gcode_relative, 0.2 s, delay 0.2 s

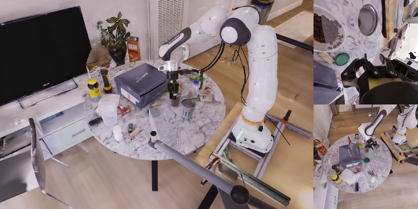R 445 91 186, -40 45 -80, -71 40 58, 52. Camera -80 898 1074, 45 -55 -70, -78 -63 0

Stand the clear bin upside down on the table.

G91 G1 X-0.3 Y1.0 Z-1.9 A0.2 B0.1 C0.2 S52.0
